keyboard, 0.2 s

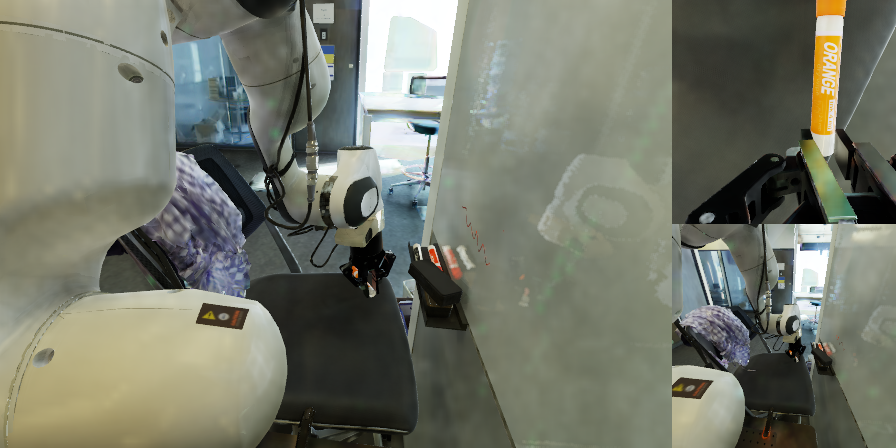R 90 497 634, 15 99 -1, 93 -14 34, 18. Camera 583, 1 45 89, 100 -1 0

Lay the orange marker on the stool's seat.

> a2 f30 s6 i2 e10 x18
